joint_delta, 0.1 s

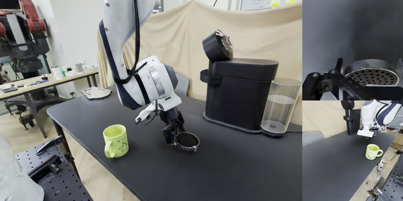R joints -36 34 22 -128 -78 150 123, 515 -137 24, 11 -34 -94, 94 35 -1, 83. Camera 101 -439 446, 61 67 -42, 72 -69 -7

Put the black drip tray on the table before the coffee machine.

R509512485496456515549460
